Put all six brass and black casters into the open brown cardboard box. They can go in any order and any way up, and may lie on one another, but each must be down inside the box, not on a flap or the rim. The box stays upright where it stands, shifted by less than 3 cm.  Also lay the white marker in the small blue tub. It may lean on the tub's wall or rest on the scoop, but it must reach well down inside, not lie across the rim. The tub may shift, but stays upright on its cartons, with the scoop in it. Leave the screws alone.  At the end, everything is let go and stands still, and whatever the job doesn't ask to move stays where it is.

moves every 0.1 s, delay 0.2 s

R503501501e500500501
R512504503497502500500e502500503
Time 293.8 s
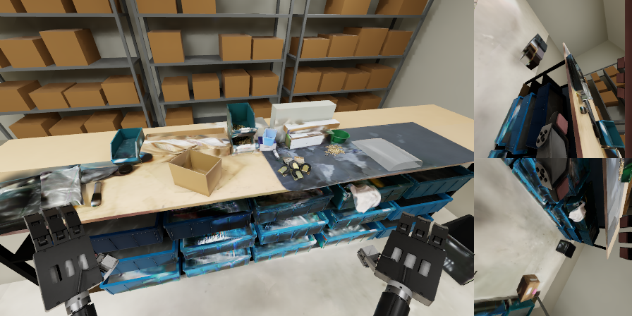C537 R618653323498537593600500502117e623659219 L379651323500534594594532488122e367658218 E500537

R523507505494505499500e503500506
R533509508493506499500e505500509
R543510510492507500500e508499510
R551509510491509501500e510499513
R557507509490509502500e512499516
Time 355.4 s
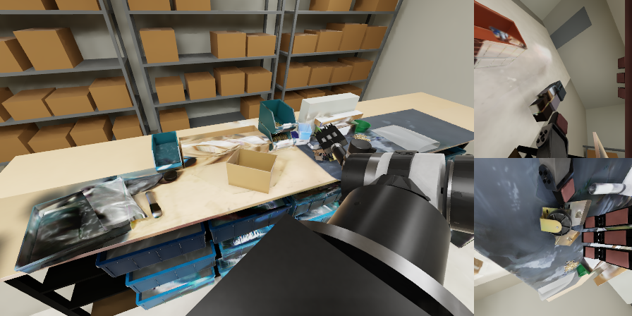C538 R624657465464575555573486567071e656605338 L350647216435534568576532556122e413654132 E456538

hold
hold
hold
hold
R500500500500500500487
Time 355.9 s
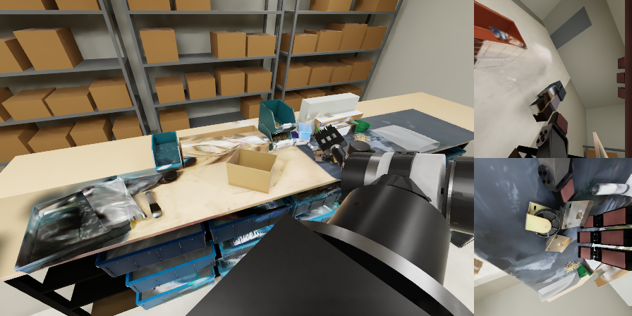C538 R624657465464575555573486567060e655607338 L350647216435534568576532556122e413654132 E456538

R500500500500500500487
hold
hold
hold
hold
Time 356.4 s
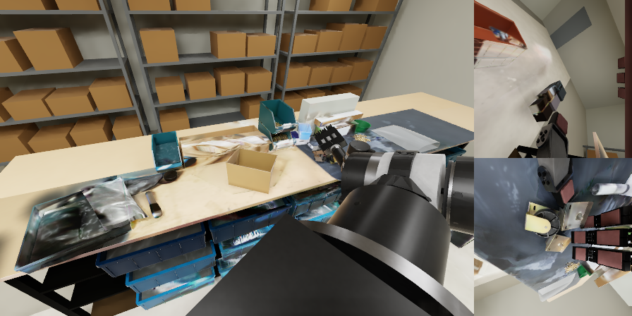C538 R624657465464575555573486567046e655607338 L350647216435534568576532556122e413654132 E456538

hold
R500500500500500500487
R500500500500500500487
hold
hold
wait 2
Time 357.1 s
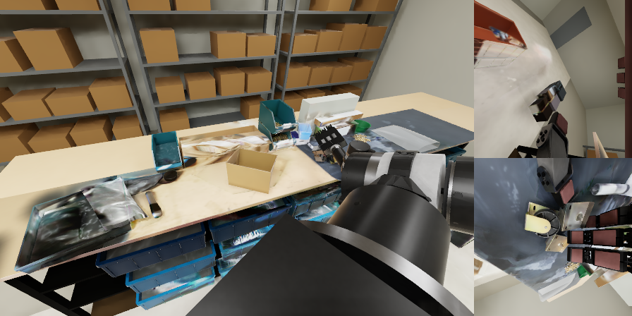C538 R624657465464575555573486567034e656605338 L350647216435534568576532556122e413654132 E456538

hold
R500485500
R500470500
R489466496500503502500
R479467492501507504500
R466468488502510508500
R457470484502512511500
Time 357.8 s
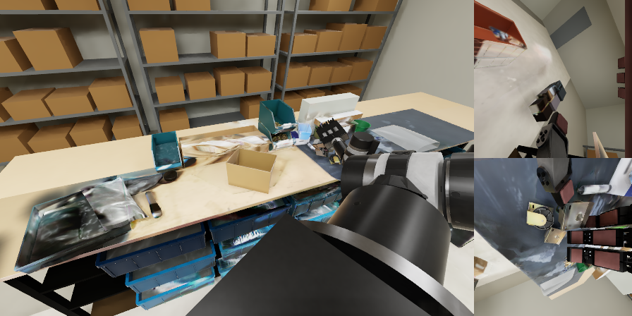C538 R620644462465574557578488562034e655602343 L350647216435534568576532556122e413654132 E456538

R453469484502512512500
R453469485503513512500
R452467486504513512500
R451470484503512512500
R451468485503513512500
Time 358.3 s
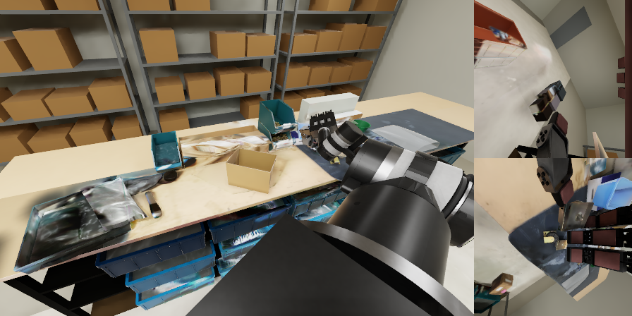C538 R598629452469566568592503539034e633620357 L350647216435534568576532556122e413654132 E456538

R452469485503513512500
R450469485503512513500
R452470484503512512500
R453469483503513512500
R453470483502513511500
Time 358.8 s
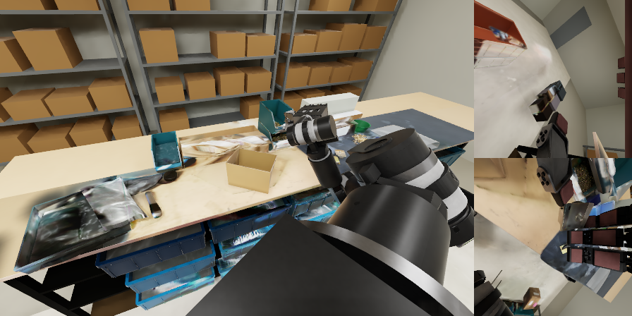C538 R574613443476557579597522514034e588630374 L350647216435534568576532556122e413654132 E456538

R453470484502513511500
R454469483502513511500
R473481491502506507500
R492495498e487499496
Re495502496
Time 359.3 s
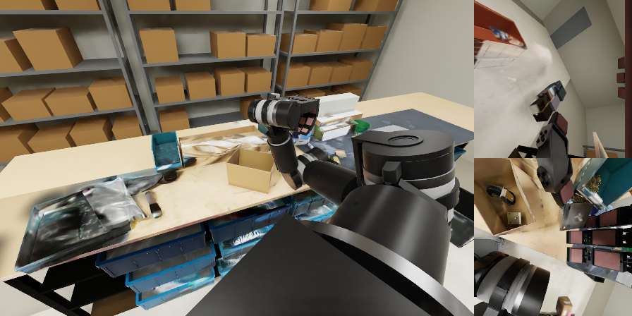C538 R551599435483550585592539495034e553621382 L350647215435534568576532557122e413654132 E456538

hold
hold
hold
hold
R495503499e494501496
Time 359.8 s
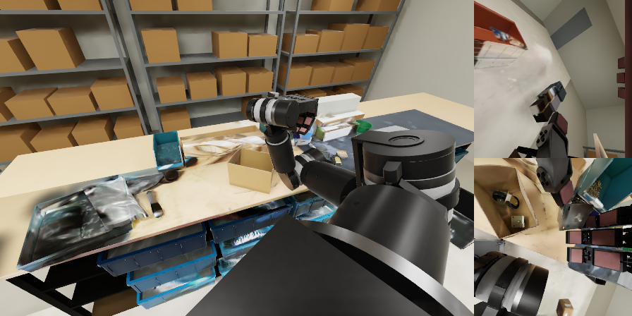C538 R553599434483550585592539495033e549621379 L350647216435534568576532556122e413654132 E456538

R479511497499501501500e480505486
R459520491498502503500e463509472
R445526484498502502500e453511459
R500500500500500500500
R500500500500500500500
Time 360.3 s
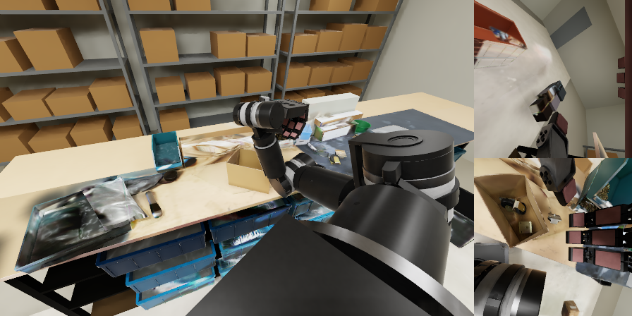C538 R537606431485550585590542491033e541623373 L350647216435534568576532556122e413654132 E456538

R483509496
R492503497
R500499500
hold
hold
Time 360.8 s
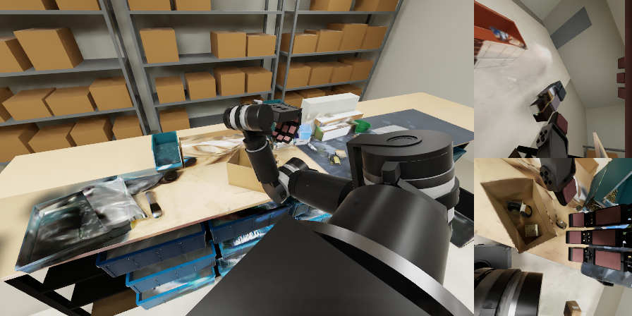C538 R537606431485551585590542491033e536624369 L350647216435534568576532556122e413654132 E456538

hold
hold
R506499499500498500523
R512498499500497500523
R514497500500497500506
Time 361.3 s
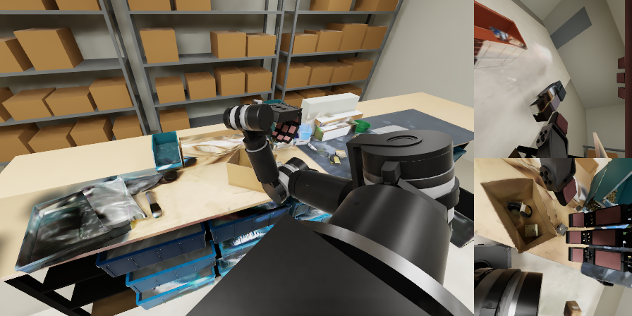C538 R537606431483551584591542493049e537625369 L350647216435534568576532556122e413654132 E456538

R513497500500497500500
R513497500500497500500e503506495
R513497500500496500522e502506494
R511498499500497501522
R511498499500498501506
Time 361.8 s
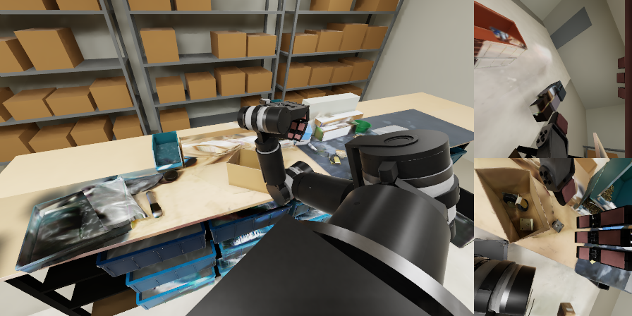C538 R545604431478551583591542499071e541627369 L350647216435534568576532556122e413654132 E456538

R511498500500497500500
R510498500
R509498500500498500500
R506498500e500502496
R506498500500499500523e498503495
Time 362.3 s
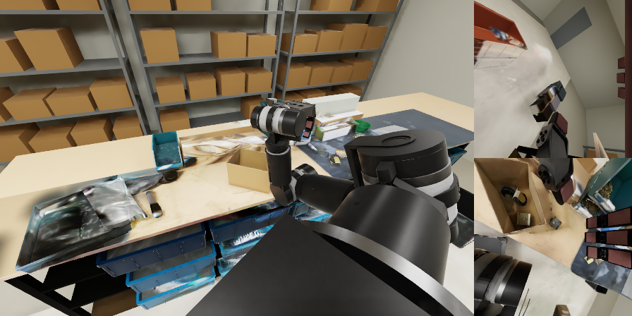C538 R550603430474551582591542503078e543629369 L350647216435534568576532556122e413654132 E456538

R505499499500498500523
R505499500500498500506
R506499500
R505499500500499501500
R504499500
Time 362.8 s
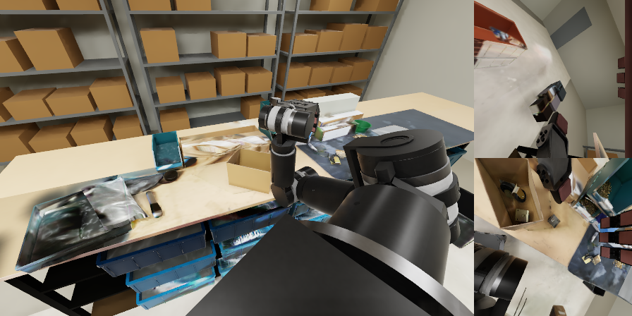C538 R553602430472551581591542506100e544629368 L350647216435534568576532556122e413654132 E456538

R504499500500499500500
R504499500
R504499500
R503499500501499500500e498502496
R502499500e497502495
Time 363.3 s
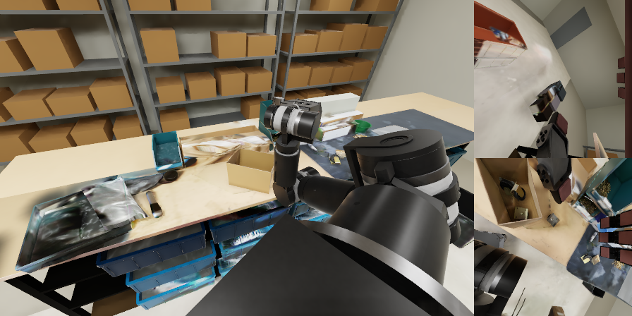C538 R555602430470551581590542507100e546629369 L350647216435534568576532556122e413654132 E456538

R502501499
R502500499
R502499500499499500500
R503499500
R503499500
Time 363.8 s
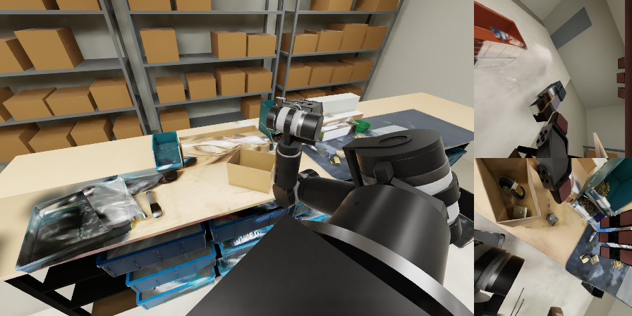C538 R556602430469551580590542509100e546630368 L350647216435534568576532556122e413654132 E456538

R502499500
R502499500500499500500
R503500500
R503500500
hold
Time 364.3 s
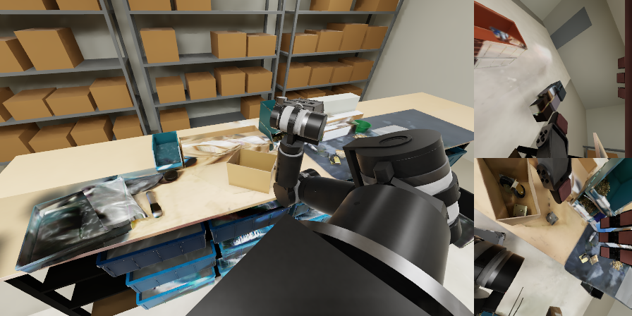C538 R558601430468551580590542510100e546630369 L350647216435534568576532556122e413654132 E456538

hold
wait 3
R501501501501499500500e503502499
R505504504501499498500e508507496
R510509507501499496500e514512493
R513514511501498494500e522517489
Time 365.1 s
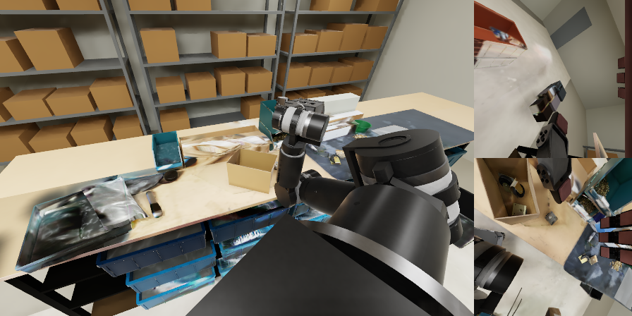C538 R559602431468551580591541511100e550632367 L350647216435534568576532556122e413654132 E456538

R517518513502497492500e529520485
R520521515502496491500e537523481
R522524516502495491500e542523478
R522526516503493491500e549522473
R522528514503491490500e555520469
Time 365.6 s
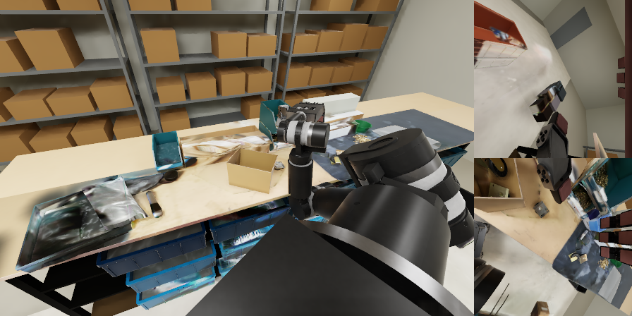C538 R567611439469551580594527519100e566642358 L350647216435534568576532556122e413654132 E456538

R522528513503490490500e559515467
R521530510502489491500e562509465
R518529507502487493500e565502463
R515528503501485494500e566495463
R512527498500484495500e566488462
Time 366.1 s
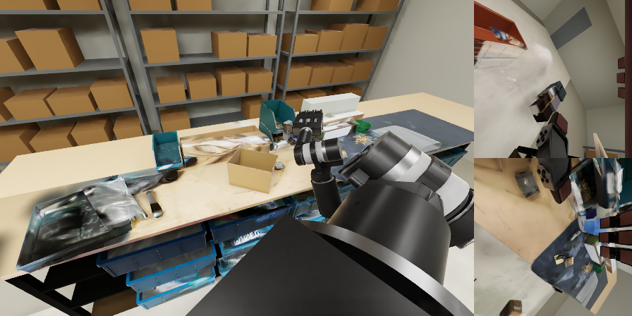C538 R577626446459551576590511541100e598648341 L350647216435534568576532556122e413654132 E456538

R509524493499484497500e564480464
R506522489499483498500e561473466
R503519485498483500500e559467468
R500516481496484501500e552463474
R496513478496483502500e548460477
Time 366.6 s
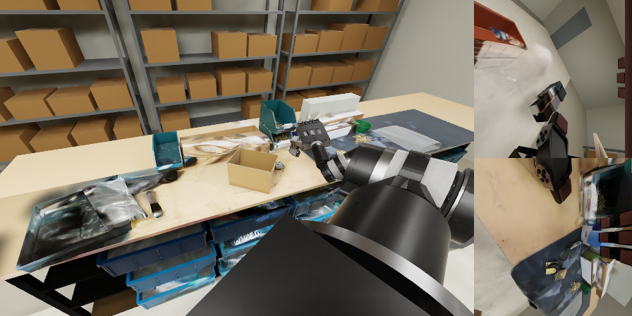C538 R579638442438552559573509568100e630637323 L350647216435534568576532556122e413654132 E456538

R494510477496484503500e541459481
R494507476495486503500e535459486
R493504477494488503500e529462491
R492502478495489504500e523465493
R492501481496490504500e519469494
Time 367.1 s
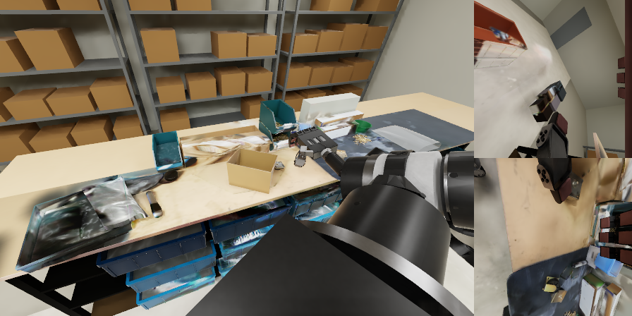C538 R575642430421551534549520585100e651617314 L350647216435534568576532556122e413654132 E456538

R495502484496493502500e514475497
R496500488497495502500e509482499
R497500493498497501500e505490499
R500500498e502497500
hold
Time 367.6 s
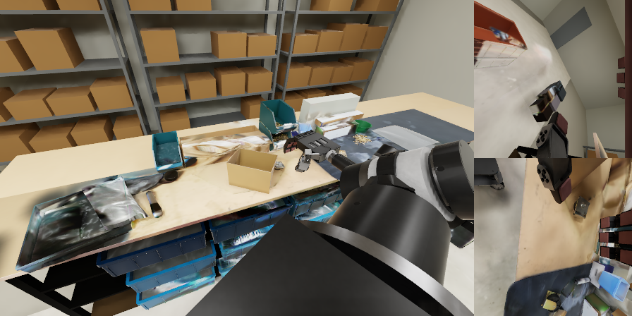C538 R571642422414548520536528589100e659605312 L350647216435534568576532556122e413654132 E456538

hold
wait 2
R496504497500499500500
R492506493
R491507492499498500500
R491507492
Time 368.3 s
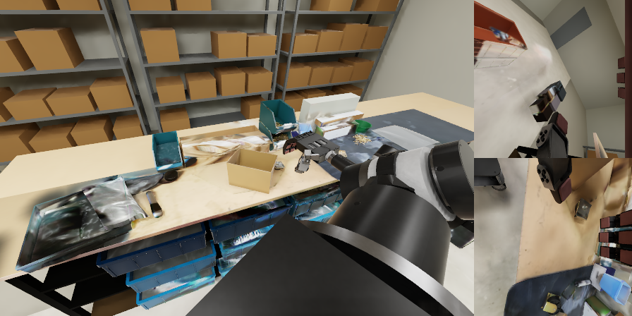C538 R570643421414548519535528589100e659605312 L350647216435534568576532556122e413654132 E456538

R495504496
R494503496499499500500
R492506493499498500500
R491507492499498500500
R491507492499498500500
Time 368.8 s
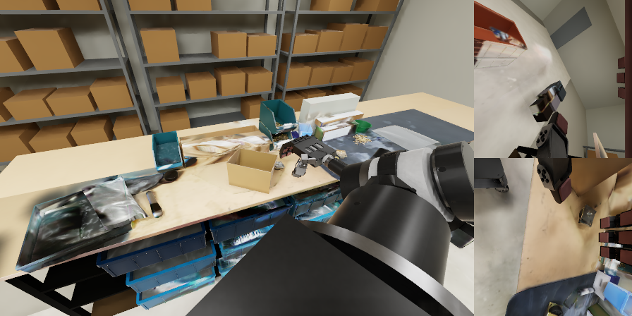C538 R566646417414548516533529590100e658608311 L350647216435534568576532556122e413654132 E456538

R494503496e496508496
R495505496e494509495
R493508495499499500500
R492510494
R496505497e495508495
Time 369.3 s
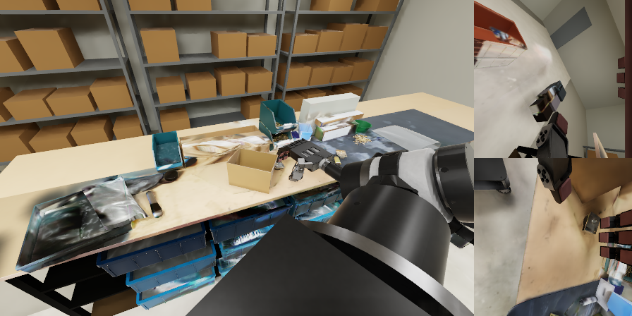C538 R562650414414549513530530590100e656611310 L350647216435534568576532556122e413654132 E456538

R499507499
R500512500
R500508499
R500505498
R501506498
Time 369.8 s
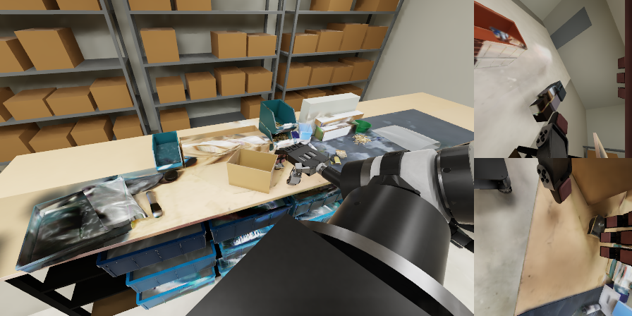C538 R561654414414549513530530590100e654614308 L350647216435534568576532556122e413654132 E456538

R507504500500502500500
R511501503500505500500
R513500505500506500500
R500500500500500500500
R500500500500500500500
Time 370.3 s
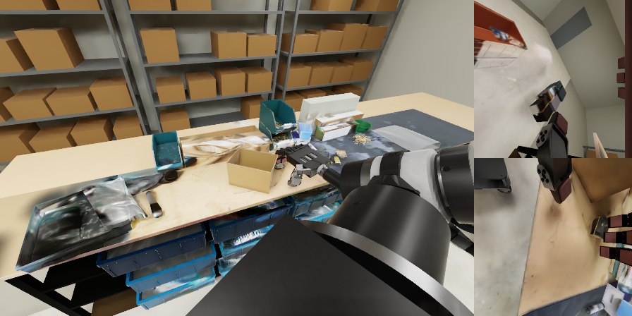C538 R564655414414549517534530589100e653615306 L350647216435534568576532556122e413654132 E456538

R507501503
R502499501
hold
hold
hold
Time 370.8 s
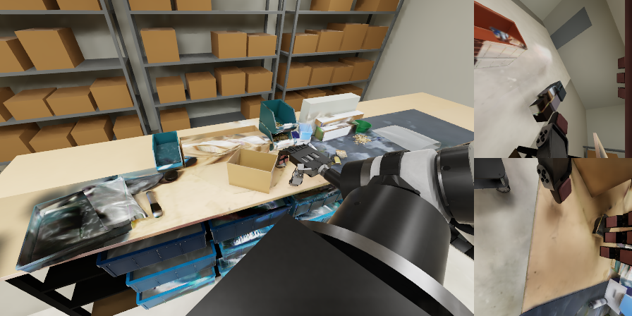C538 R565655414415549517535530589100e652616304 L350647216435534568576532556122e413654132 E456538

R506500502500502500500
R511500503500504500500
R510500503500504500500
R511500503500505500500
R513499504500505500500
R510499503500504500500
